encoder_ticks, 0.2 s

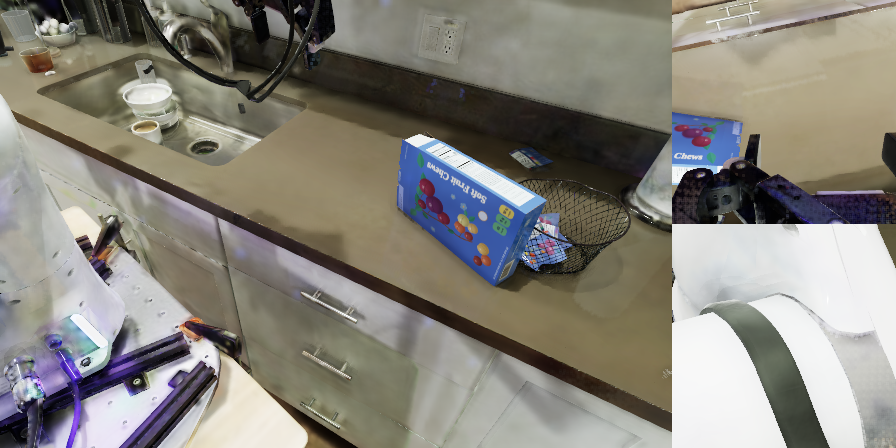R joints -3 -45 -14 -156 -1 124 -13, 359 -82 342, 22 9 -97, -1 100 8, 88. Camera -11 -485 540, 57 47 -67, 66 -75 3
2013,1540,1886,276,2032,3457,1902,88

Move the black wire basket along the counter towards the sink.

1999,1613,1846,325,2024,3472,1877,88
